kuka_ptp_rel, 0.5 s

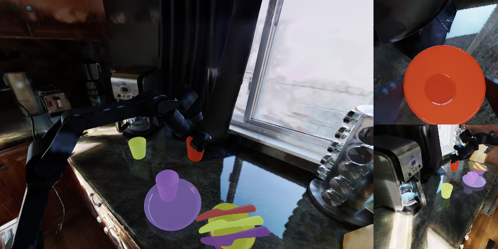R joints -10 118 118 -50 0 0, 533 -99 150, 62 -12 -77, -18 -98 0, 74. Camera 139 -385 478, 68 57 -47, 65 -76 2

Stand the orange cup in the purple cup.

PTP_REL {A1 -1.87, A2 -12.84, A3 -12.82, A4 0.57, A5 0.18, A6 0.21}
GRIP(67.4)
